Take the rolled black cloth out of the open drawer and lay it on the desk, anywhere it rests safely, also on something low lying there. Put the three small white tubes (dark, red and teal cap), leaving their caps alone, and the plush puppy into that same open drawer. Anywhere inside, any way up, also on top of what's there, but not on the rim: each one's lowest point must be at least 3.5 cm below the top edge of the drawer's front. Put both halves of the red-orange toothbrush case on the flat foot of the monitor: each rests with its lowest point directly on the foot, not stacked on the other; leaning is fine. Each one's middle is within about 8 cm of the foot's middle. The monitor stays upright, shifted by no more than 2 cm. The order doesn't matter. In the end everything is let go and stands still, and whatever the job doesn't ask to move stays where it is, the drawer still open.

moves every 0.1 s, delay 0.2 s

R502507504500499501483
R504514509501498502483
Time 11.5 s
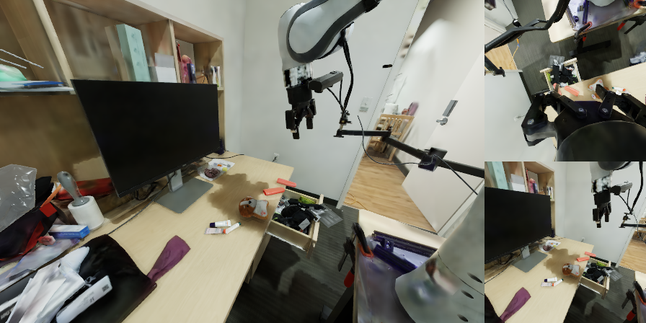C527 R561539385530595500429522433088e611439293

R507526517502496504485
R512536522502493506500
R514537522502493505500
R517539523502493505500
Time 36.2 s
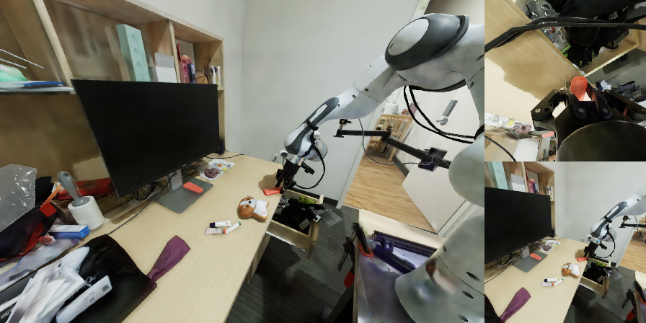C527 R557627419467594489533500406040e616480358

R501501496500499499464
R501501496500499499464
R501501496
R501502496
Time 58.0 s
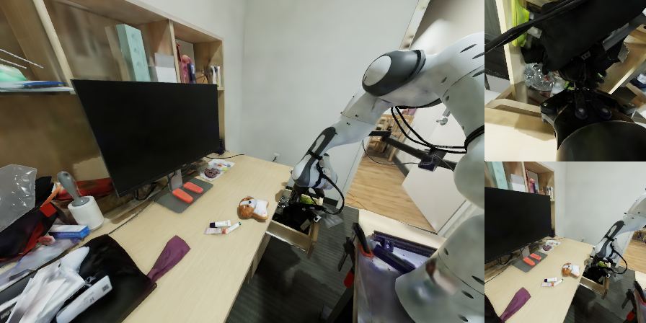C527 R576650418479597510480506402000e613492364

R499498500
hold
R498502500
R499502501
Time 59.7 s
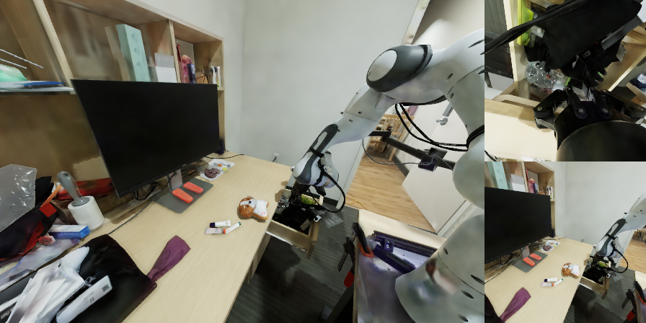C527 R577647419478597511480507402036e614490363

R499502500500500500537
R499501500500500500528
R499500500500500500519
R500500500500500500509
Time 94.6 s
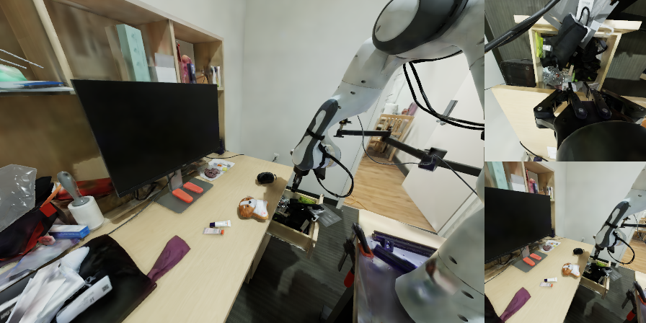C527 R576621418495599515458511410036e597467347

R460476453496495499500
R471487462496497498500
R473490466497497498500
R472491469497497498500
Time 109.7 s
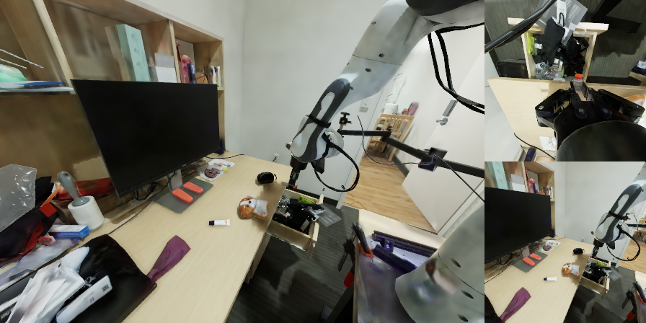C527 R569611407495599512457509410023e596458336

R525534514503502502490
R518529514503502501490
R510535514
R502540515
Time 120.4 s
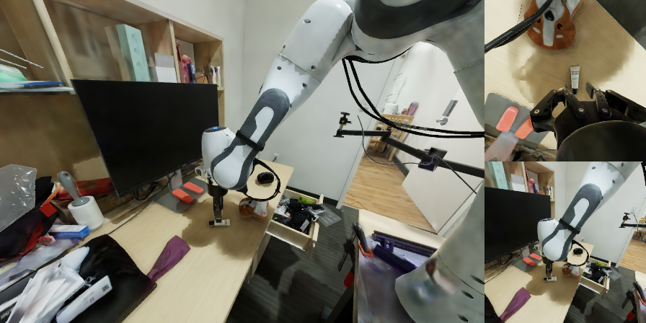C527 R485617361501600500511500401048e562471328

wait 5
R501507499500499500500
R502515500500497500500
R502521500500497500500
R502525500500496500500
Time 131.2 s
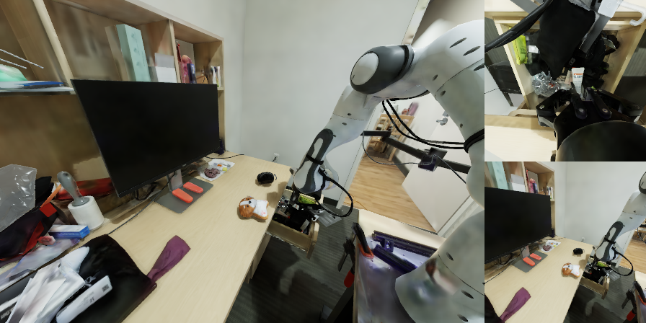C527 R576650418489598515453508412019e602490362

R493529511
R493525510
R494520508
R495517506
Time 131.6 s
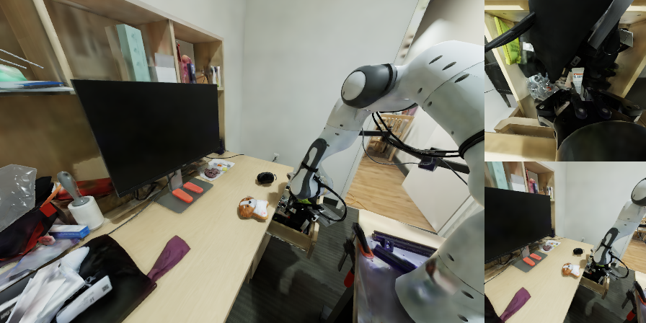C527 R575658419489598515454508412019e600498365

R496515505
R497514505
R497514505
R497514504
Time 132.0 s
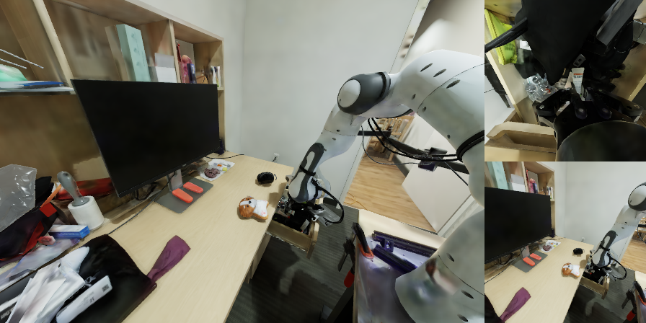C527 R574663421489598515454508412019e599503366

R496513504
R496511503
R497508503
R497505502502500499514
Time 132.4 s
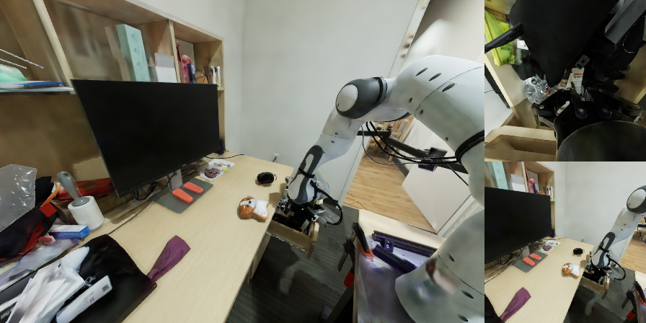C527 R574665421489598515454508412019e599506366

R498504502502500499513
R498503501502500499512
R498503501502500499511
R498503500
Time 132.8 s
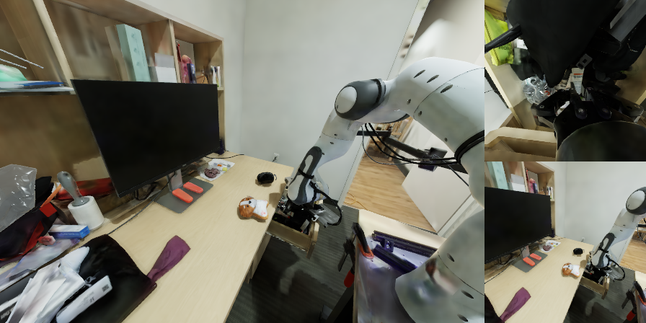C527 R574666422489598516454509412025e599507367

R498503500
R499502500
hold
hold
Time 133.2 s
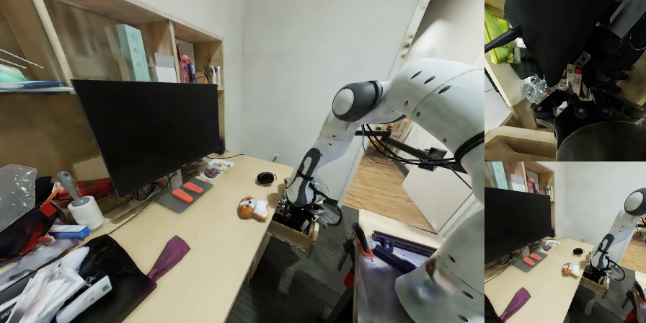C527 R573667422490598517454510412031e597508366

hold
hold
hold
hold
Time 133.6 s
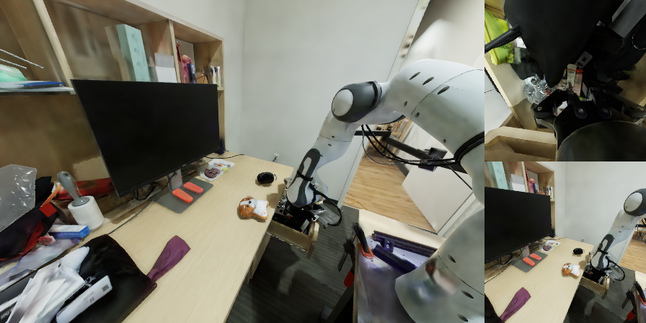C527 R573667422490598517454511412031e597508366

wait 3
R501491498
R502482497
R506463494
R509444489
R512427484
R514416480
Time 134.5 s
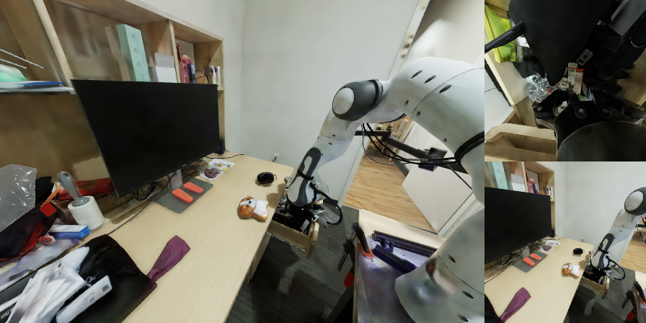C527 R573664423489598518454511412031e597505366

R511433479
R510432475496499500500
R508430473495498500500
R501425470494495501540
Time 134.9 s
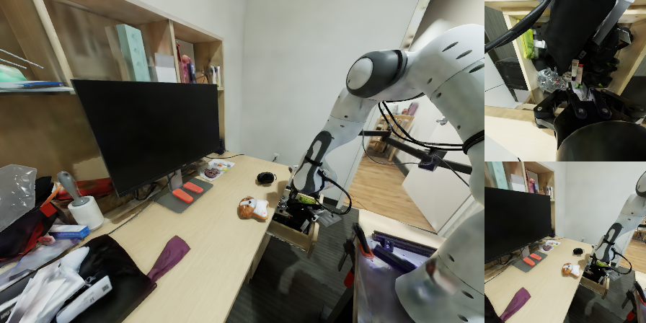C527 R576646423489597521454513412031e601489361

R496420467494492501540
R486431463494491500540
R480445460495491499540
R474458458496492498535
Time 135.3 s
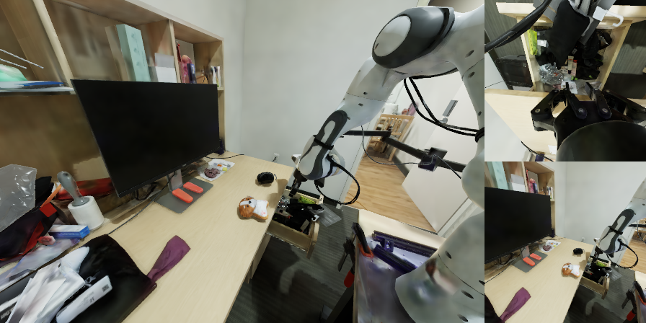C527 R575628418486598517456510411049e606474354

R480474466497494498525
R478479468497495499516
R475481469497495499507
R469480467497495499500
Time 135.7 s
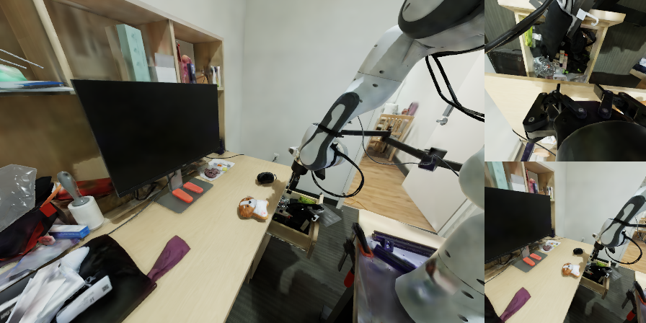C527 R567617410485598514462508408085e606464345

R477483474497497498500
R475481473497497498500
R473480472497497498500
R468478469497496499500
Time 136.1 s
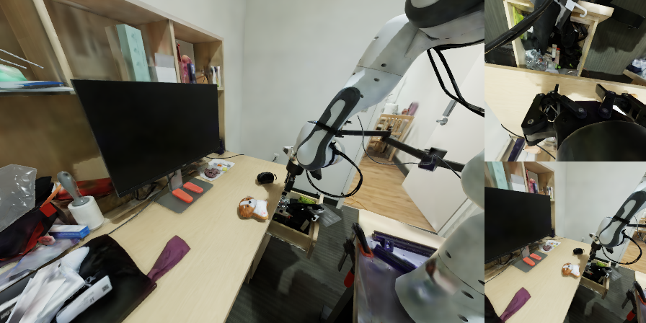C527 R558614403484598512467506406088e604461342

R477481475498497499500
R476481474498497498500
R475481472497497498500
R469479469497497498500
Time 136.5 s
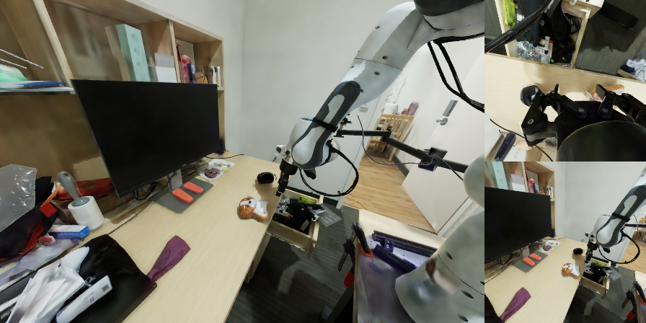C527 R550611398483598510471505404088e601459339

R476482475497498499500
R475481474498498499500
R475481473498497499500
R471480470497497498500
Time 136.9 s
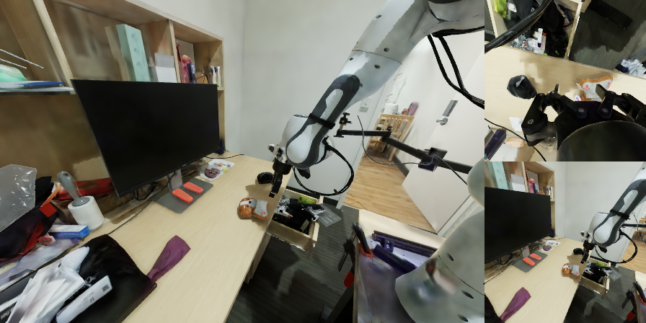C527 R540607391483598508475503403088e598456335

R477483475498498498500
R478487477498498498500
R480492480498498499500
R481496481498498499500
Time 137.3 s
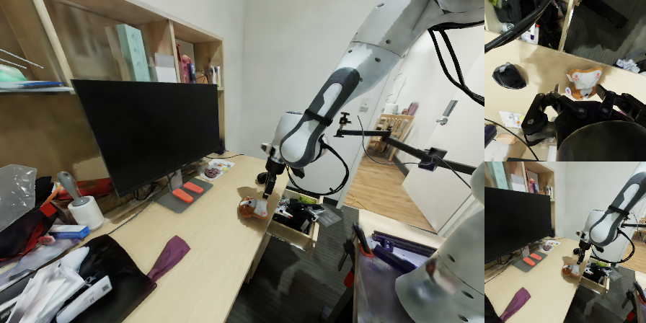C527 R531604385482598506479502402088e596455332

R482497483498499499500
R483498485498499499500
R487498489
R491502494
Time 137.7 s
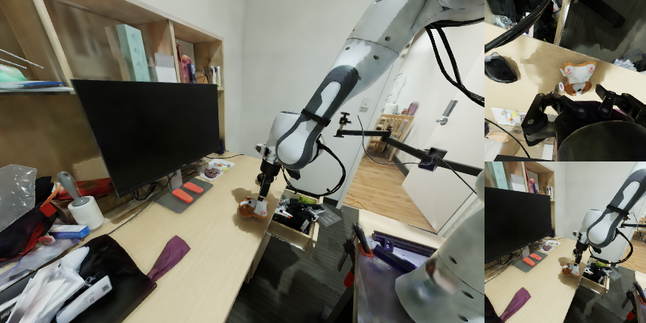C527 R526604380482598505481501402088e593454331

R494504497
R496507499
R495509500
R494510500
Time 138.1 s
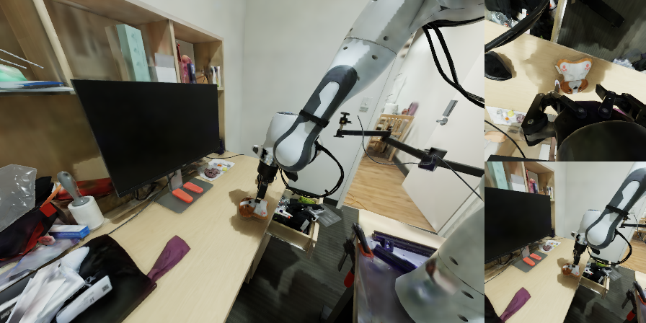C527 R523604377482598504482501402088e592455330

R493510500
R494507501
R495504502
R495501503
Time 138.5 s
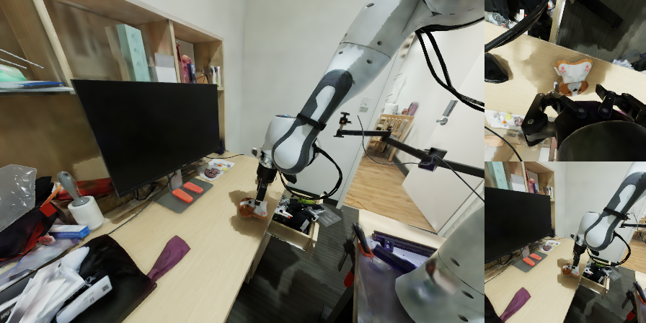C527 R523607377483598503481500402088e590456332

R496500503
R496500502
R497500501
R498500500
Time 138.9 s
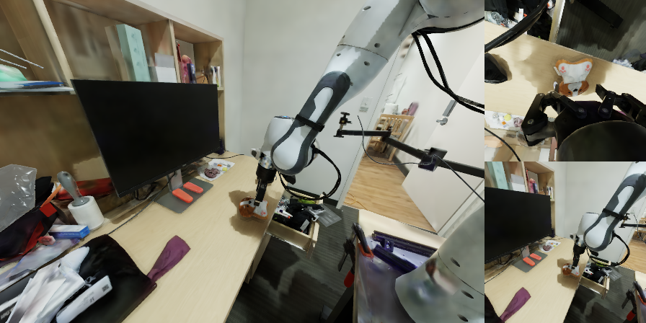C527 R523608377483598503481500402088e590457332

hold
hold
hold
hold
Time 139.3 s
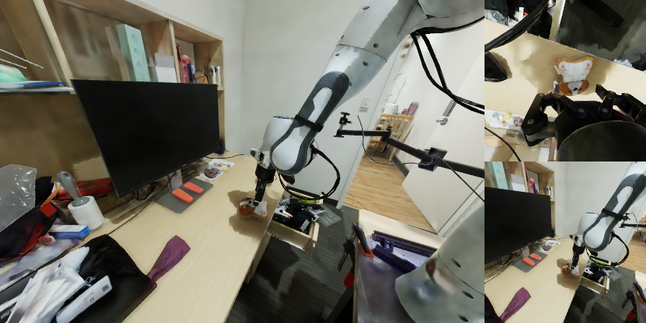C527 R522608377483598503482500402088e589457332

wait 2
R499504500500500502500
R499508500501500505500
R499517500502500511500
R500525499502499515500
R502531498502499519500
R502533497502498521500
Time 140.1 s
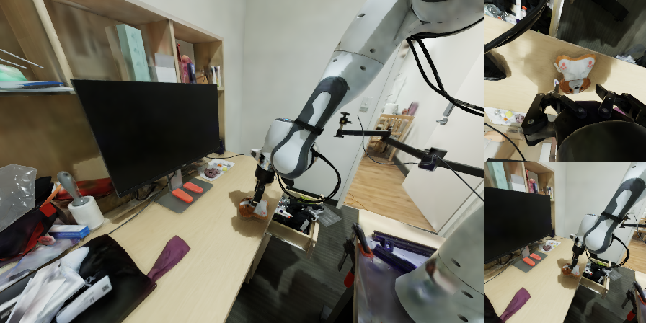C527 R520609378479598505481501402088e589458334

R500530497502498518500
R498525497502498515500
R496521498501498510500
R494517499501498506500
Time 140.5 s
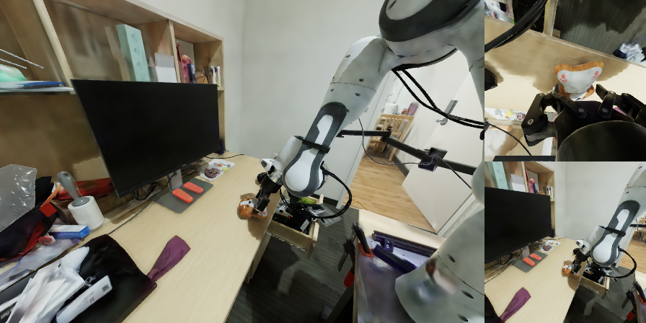C527 R522619378460591508480500402088e593470348

R494510502501498503500
R495504503501498502500
R497500504501498501460
R499498503501498500460
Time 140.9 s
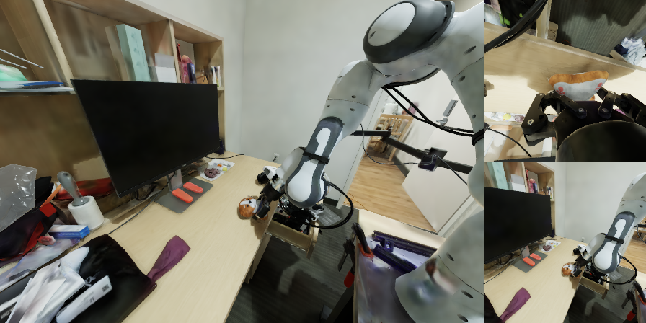C527 R521625377455589508480499402088e595477354

R499497502501498500460
R500497501501497500460
R500498500501498500460
R501498500500499500460
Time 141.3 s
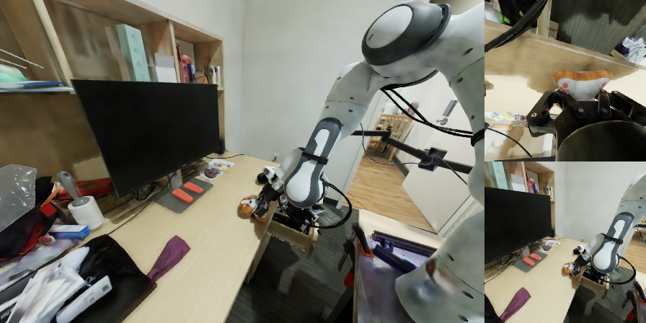C527 R520625377454588509480499402062e595478355

R501498500500499500460
R502499500500500500460
R502499499
R502500499
